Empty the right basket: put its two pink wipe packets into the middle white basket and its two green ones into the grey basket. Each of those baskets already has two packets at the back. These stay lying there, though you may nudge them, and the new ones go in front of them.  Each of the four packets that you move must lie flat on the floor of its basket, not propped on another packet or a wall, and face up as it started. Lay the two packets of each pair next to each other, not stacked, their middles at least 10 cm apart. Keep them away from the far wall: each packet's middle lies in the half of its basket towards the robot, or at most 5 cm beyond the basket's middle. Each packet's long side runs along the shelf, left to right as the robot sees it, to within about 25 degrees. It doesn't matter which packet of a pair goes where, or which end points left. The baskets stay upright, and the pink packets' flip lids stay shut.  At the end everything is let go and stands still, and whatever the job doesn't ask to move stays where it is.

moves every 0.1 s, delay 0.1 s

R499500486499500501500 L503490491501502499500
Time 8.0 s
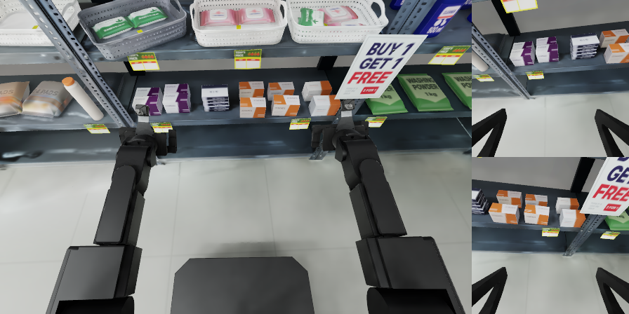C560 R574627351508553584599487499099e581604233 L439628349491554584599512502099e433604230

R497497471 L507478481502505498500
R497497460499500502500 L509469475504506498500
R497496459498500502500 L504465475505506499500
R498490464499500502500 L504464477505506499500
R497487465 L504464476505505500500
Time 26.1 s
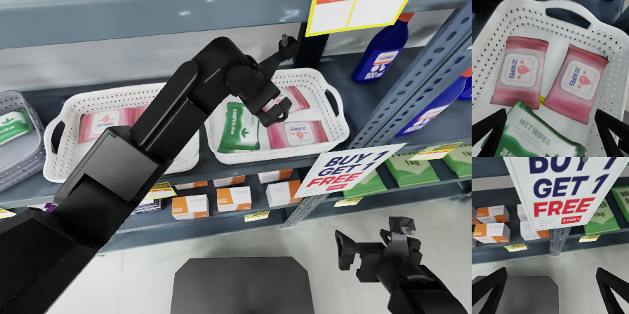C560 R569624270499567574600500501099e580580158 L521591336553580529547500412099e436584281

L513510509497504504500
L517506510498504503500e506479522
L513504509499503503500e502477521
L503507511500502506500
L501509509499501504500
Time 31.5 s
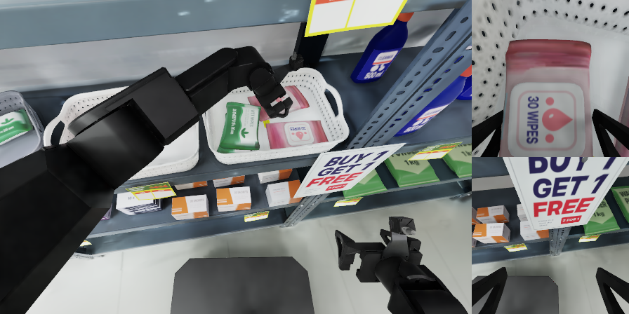C560 R569624270499567574600500501099e580580158 L531614358549585519537500407091e448564299

L500500500500500500488
L500500500500500500488
L500500500500500500488
L500500500500500500488
L500500500500500500494
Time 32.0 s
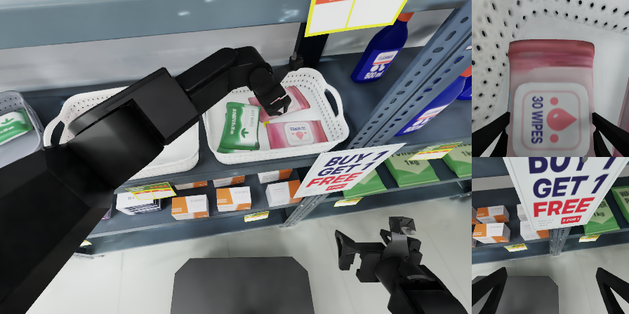C560 R569624270499567574600500501099e580580158 L531614358549585519537500407079e448564299

L500500500500500500494
L500494500500500500494
L500488500500500500504
L500475499
L501463499
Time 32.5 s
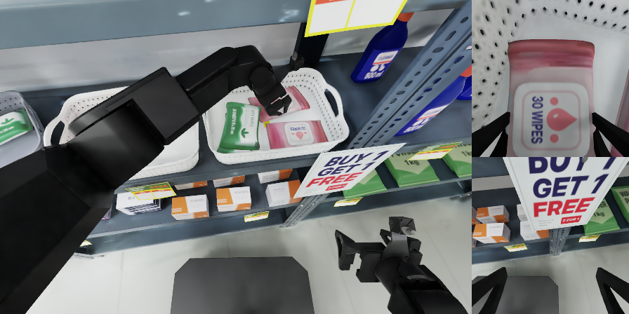C560 R569624270499567574600500501099e580580158 L530614357548586518537499407079e448564299

L504451487503501497500
L503445476504501497500
L499451469504502496500
L496464467503503497500
L482477474502503497500
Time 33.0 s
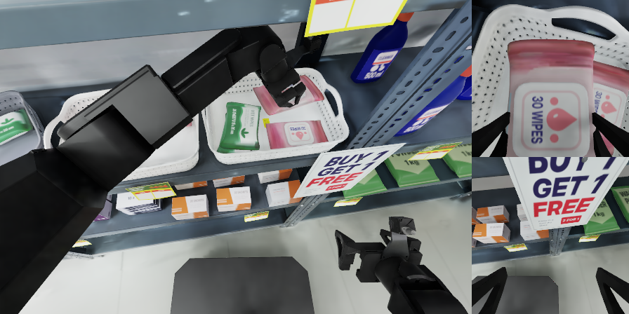C560 R569624270499567574600500501099e580580158 L533596347547587518537499407079e442565298

L470483483502503497500
L458491490e455493492
L455495492501501500500e453489492
L457497491503503502500
L461491493503503500500
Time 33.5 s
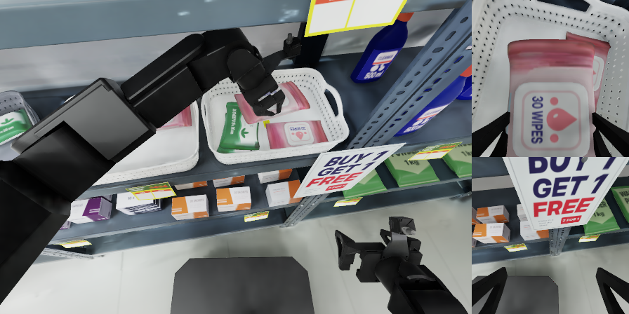C560 R569624270499567574600500501099e580580158 L519593338549586515533498406079e427566293

L463491490502503498500
L460494491501502499500e459486487
L458497490501502500500e458483486
L456497491502503502500
L461491492502502500500
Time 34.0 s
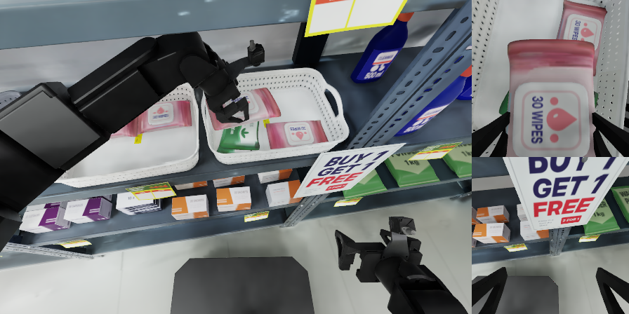C560 R569624270499567574600500501099e580580158 L501593333550586512528497404079e411561287

L462491493503502499500
L460492491502502499500
L459496490501501500500
L459496490501502500500e468483478
L460495490e469482478
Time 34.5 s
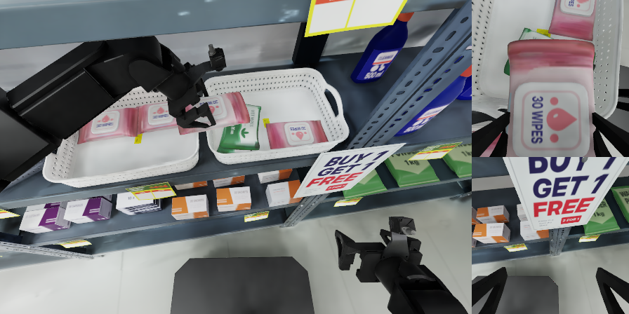C560 R569624270499567574600500501099e580580158 L484591329551585511524499403079e397556278

L459496491501501501500
L460496489501502500500
L463497489501502500500
L464497490500501500500
L473495494
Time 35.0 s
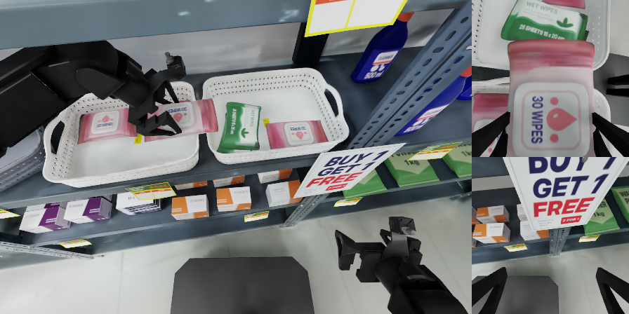C560 R569624270499567574600500501099e580580158 L467592324551585509519499402079e386550269

L478497497
L480499496501500500500
L479500497
L480500499
L482500501500499501500
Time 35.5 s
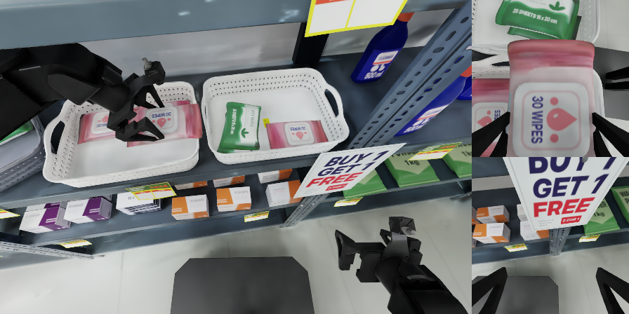C560 R569624270499567574600500501099e580580158 L460592320552585508516499401079e381547264

L484500500
L486501502
L488503501
L489506501
L489505502
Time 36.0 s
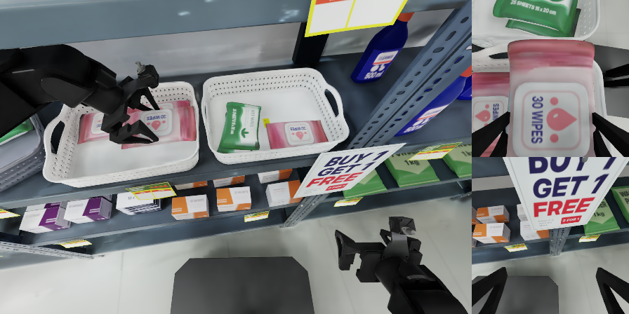C560 R569624270499567574600500501099e580580158 L458593320552585507515499401079e380547262

L490501503
L491498503
L492497502
L492497502
L493498501
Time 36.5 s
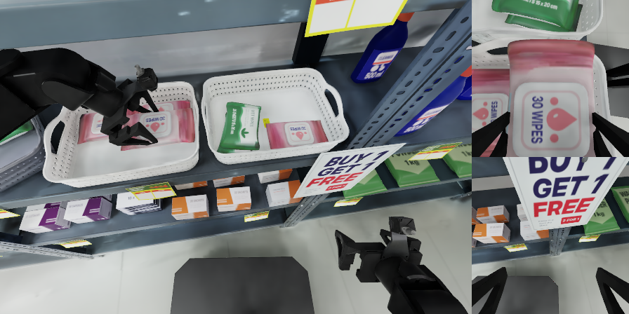C560 R569624270499567574600500501099e580580158 L456594320552585507516499401079e380547262

L497499501
hold
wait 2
L500515500
L501528501
L501526499
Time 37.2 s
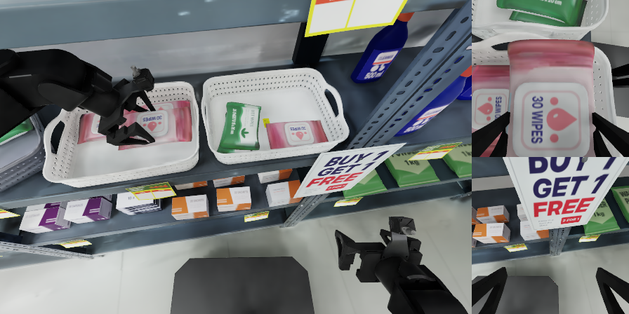C560 R569624270499567574600500501099e580580158 L454597321551586510517501401079e380547261

L506518500
L509514501
L508519500
L508519499
L507511500
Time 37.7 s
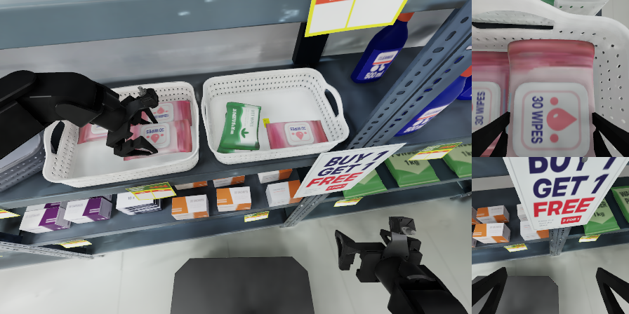C560 R569624270499567574600500501099e580580158 L453605320550586509518500402079e381551260

L508509501
L507510501
L508512499
L508509499
L508507500
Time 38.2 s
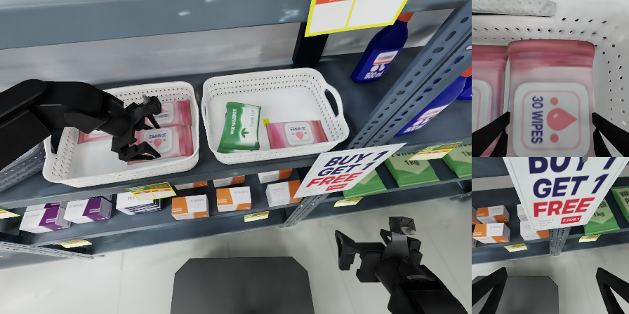C560 R569624270499567574600500501099e580580158 L453611320550586509518500402079e382553260

L508507501
L508509500
L508508499
L508505500
L508502500
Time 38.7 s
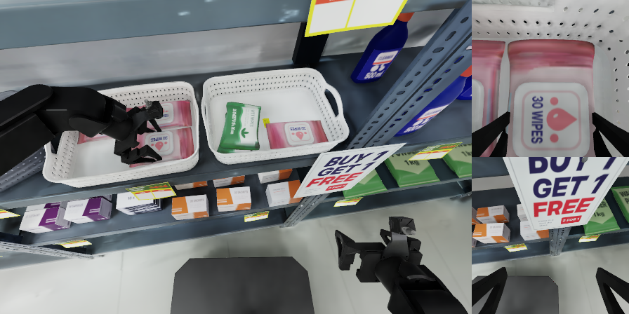C560 R569624270499567574600500501099e580580158 L453614320550586509518499402079e382555260

L509501500
L508501500
L508501500
L506501500
L503501500
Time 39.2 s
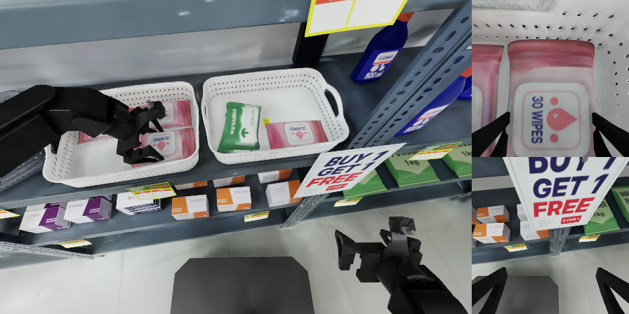C560 R569624270499567574600500501099e580580158 L454614320551586508517499402079e383555260

hold
hold
L501501500500500500522
L501501500500500500522
L501501500500500500516
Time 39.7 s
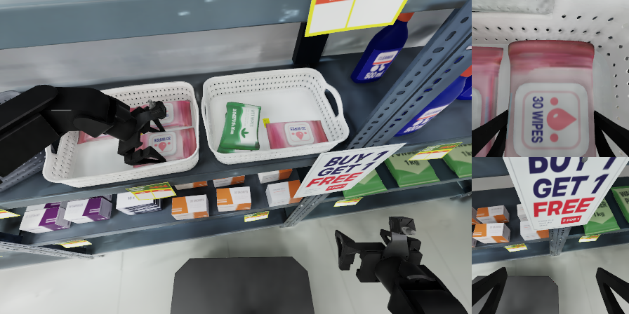C560 R569624270499567574600500501099e580580158 L455614320551585508517499401091e383555260

hold
hold
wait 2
L500496499
L500492499
L500483499
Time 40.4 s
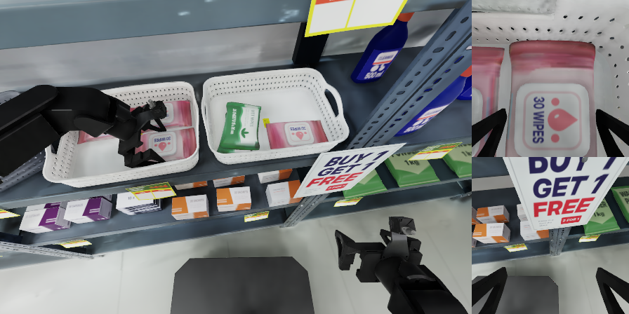C560 R569624270499567574600500501099e580580158 L455614321551586509518499402099e383556260

L499476500
L500457502503501500500
L496444502
L504451503503502501500
L515464502502503501500
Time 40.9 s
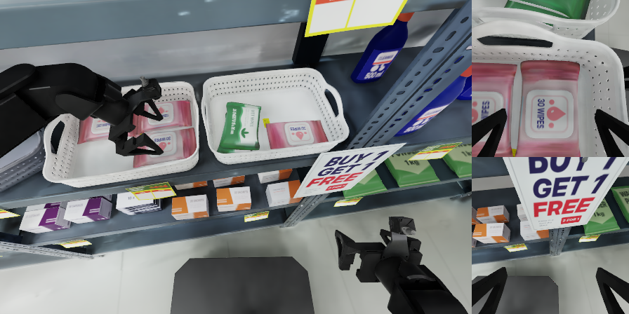C560 R569624270499567574600500501099e580580158 L456599321552585508519497402099e382551262

L529481500500503500500
L541488500501504499500
L545492499500505498500
L543493499500505499500
L540493502500504499500
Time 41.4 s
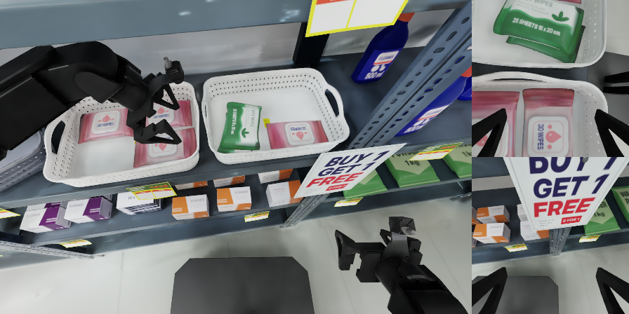C560 R569624270499567574600500501099e580580158 L469593323552586506518496402099e387551270

L540493501500505499500
L540494502500504499500
L538494504500503499500
L536495504500503500500
L535496506499502500500
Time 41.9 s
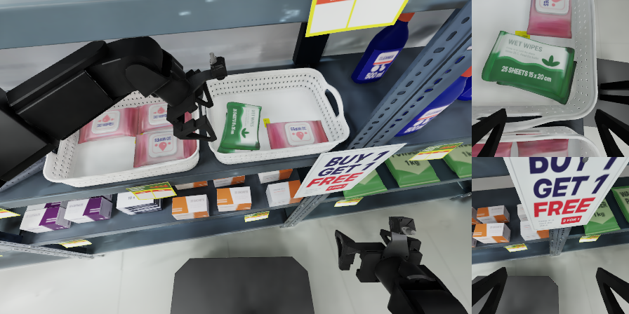C560 R569624270499567574600500501099e580580158 L489592323553585501512494401099e399556280

L536497507
L535497507499502501500
L535497505499503501500e528493523
L536497507e528490523
L534497507500502501500
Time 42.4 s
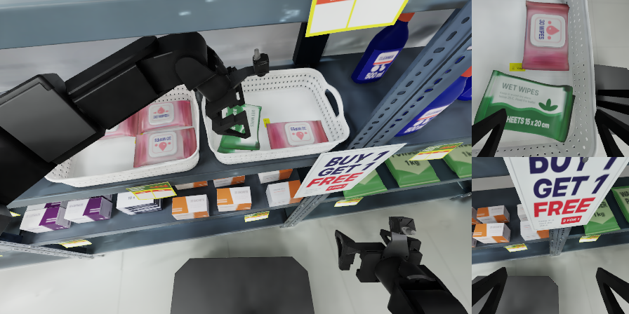C560 R569624270499567574600500501099e580580158 L507592325553585498510492401099e413558290

L535499506499502500500
L536500506499502500500
L534501507
L519499507
L515500506500501501500e515490510
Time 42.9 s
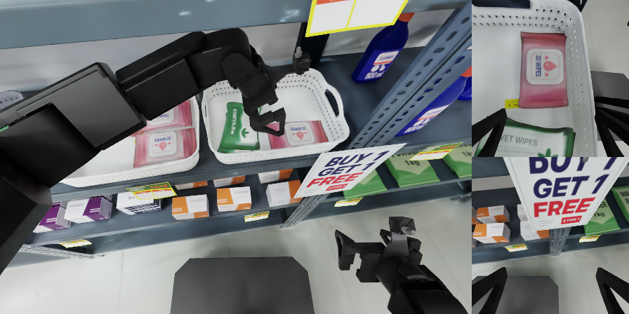C560 R569624270499567574600500501099e580580158 L525593326554584494506489401099e427558297

L515502508e515489510
L517502508
L518499503499501500500
L512500504
L508500507
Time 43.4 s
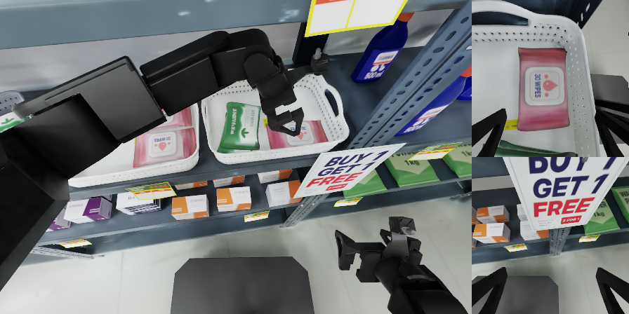C560 R569624270499567574600500501099e580580158 L533594327553584492505488401099e435556301

L507499505
L505498504
L505498504
L505498505
L506498505501501501500
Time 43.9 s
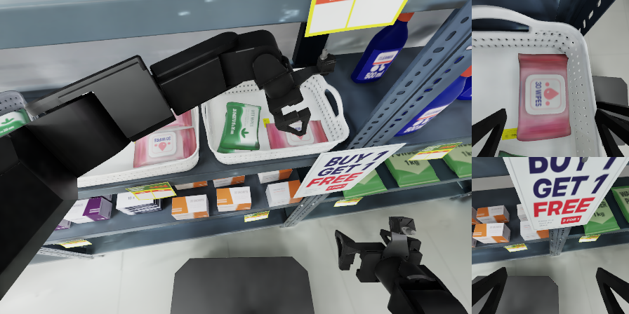C560 R569624270499567574600500501099e580580158 L536595328553584492505487401099e438556301

L505498504
L502497505
L499497504
L499497504
L499497504
L499497504
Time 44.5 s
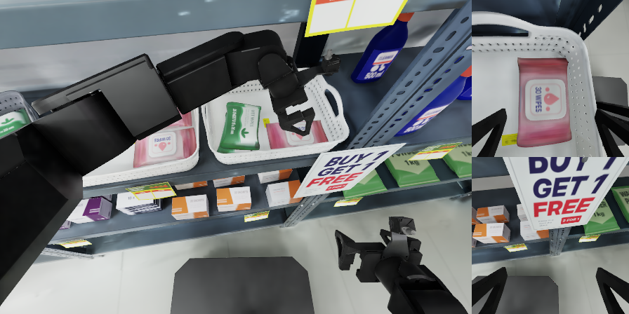C560 R569624270499567574600500501099e580580158 L538595328553584491504487401099e441556302

L499498503
hold
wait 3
L502514501
L505527502
L503525500
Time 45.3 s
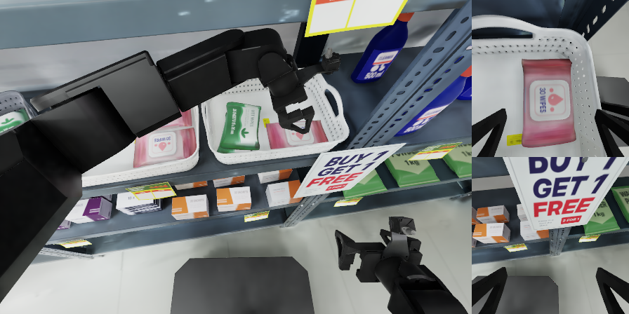C560 R569624270499567574600500501099e580580158 L538596330553584493504490401099e441555302

L502522495
L502520496
L502523496
L501524494
L500523494
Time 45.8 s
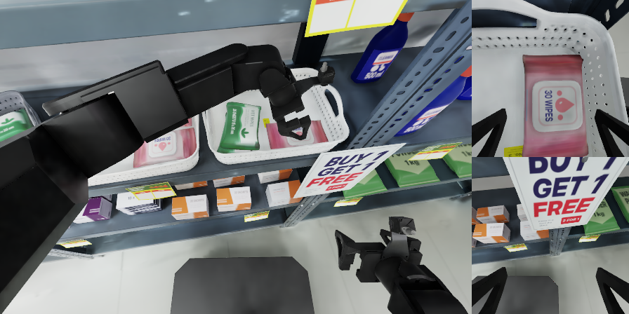C560 R569624270499567574600500501099e580580158 L539604331553585494505490401099e443557302

L500521495
L501517495
L502515495
L501514495
L501514495
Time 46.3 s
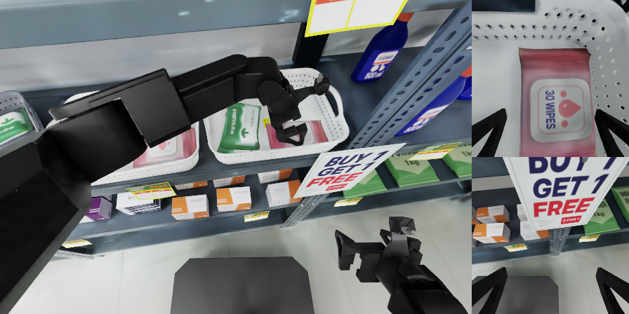C560 R569624270499567574600500501099e580580158 L539610331553585494505489401099e444559301

L500513495502500500500
L501511497505500500500
L501510494506501500500
L501507493506502500500
L500506492503502500500
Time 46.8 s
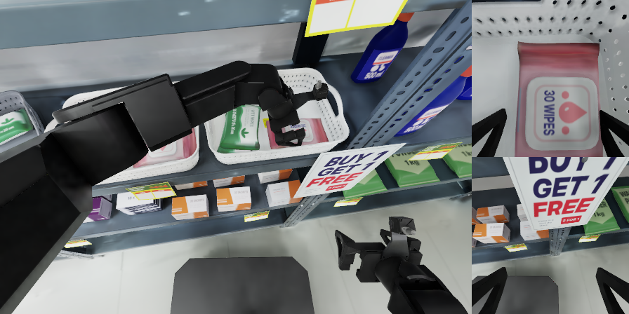C560 R569624270499567574600500501099e580580158 L539613333552585501505498400099e445561300

L499504492e497509495
L499504493e497509495
L500503493
L500502495
L499502495
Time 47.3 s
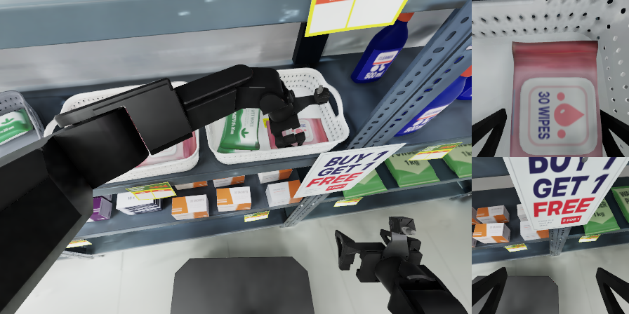C560 R569624270499567574600500501099e580580158 L540614332552586502504500400099e445562300

L500502495
L499502498
L498501500
L498501500
L498501500
L498502500
L498502500
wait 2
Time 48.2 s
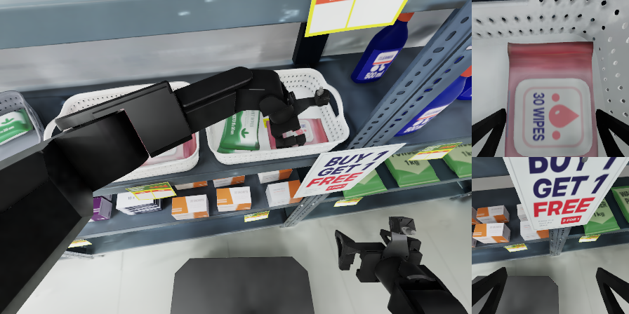C560 R569624270499567574600500501099e580580158 L540615331552585501504500400099e444563299

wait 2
L500500500500500500494
L500500500500500500494
L500500500500500500488
L500500500500499500488
L500500500500499500488
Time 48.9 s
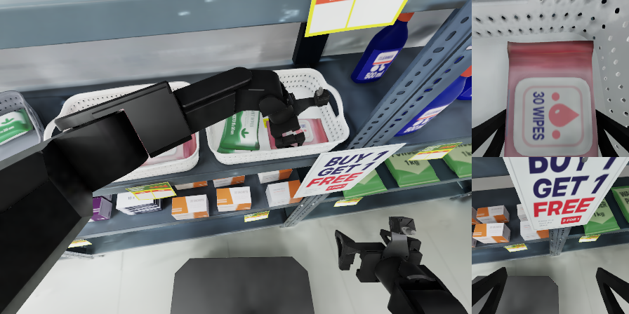C560 R569624270499567574600500501099e580580158 L540615331552585502504499400087e444563299

L500500500500500500488
L500500500500500500488
L500500501500500500488
L500501501500500500488
L500500501500500500494
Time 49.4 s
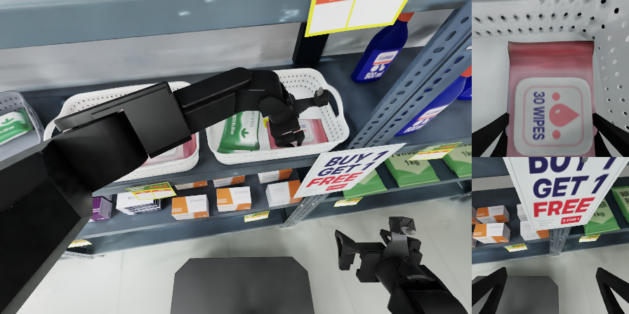C560 R569624270499567574600500501099e580580158 L540615330552585502504499400078e444563299

L500501501500500500494
L500495501500500500494
L500489501500500500504
L501475501
L502462502
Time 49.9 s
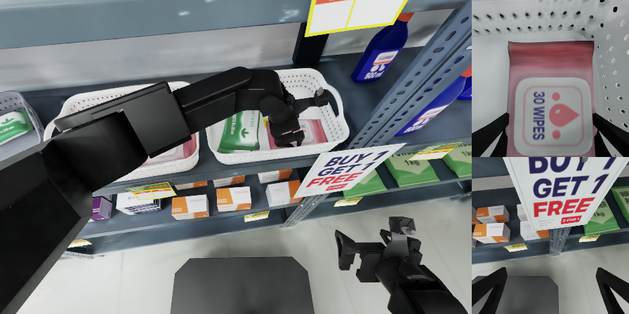C560 R569624270499567574600500501099e580580158 L539614330551586500504498400078e444562299

L503447504503501497500
L504440505503501497500
L493450501503501498500
L484462500503500498500
L470479497
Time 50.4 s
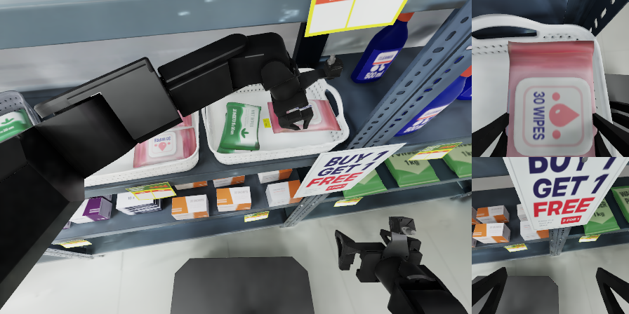C560 R569624270499567574600500501099e580580158 L537595330551586501505498400078e439557301

L465487498
L465491496
L467493494501500498500
L467495491
L467497490500500499500
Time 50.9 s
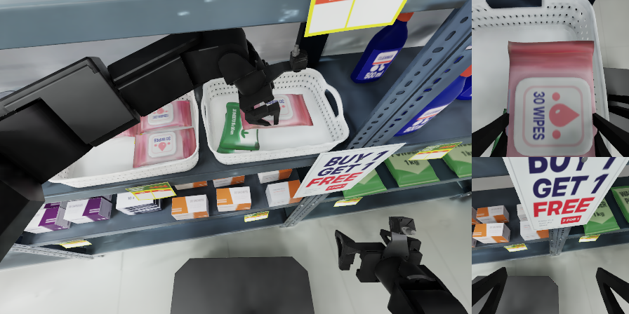C560 R569624270499567574600500501099e580580158 L519592329551586503507500400078e423555297

L467496493
L467495492500500498500
L467496493
L466497493500499499500
L467496493
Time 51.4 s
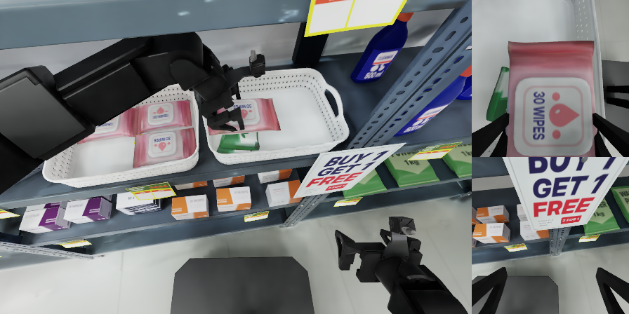C560 R569624270499567574600500501099e580580158 L501592326551586504508499400078e408554289

L467495493
L466496494501499499500
L466496494
L467497493
L467496494500499498500
